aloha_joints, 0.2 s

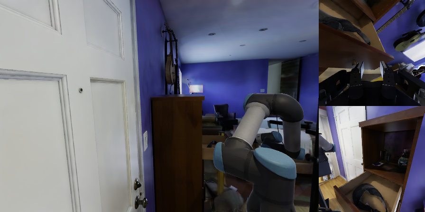R joints -291 -27 82 -170 -21 -114, 813 75 3, 48 81 -33, 67 -10 73, 36. Camera -618 133 478, 90 43 -12, 43 -90 -3
[-5.084, -0.478, 1.437, -2.968, -0.371, -1.998, 0.42]

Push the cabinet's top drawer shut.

[-5.086, -0.450, 1.343, -2.484, -0.359, -2.588, 0.42]
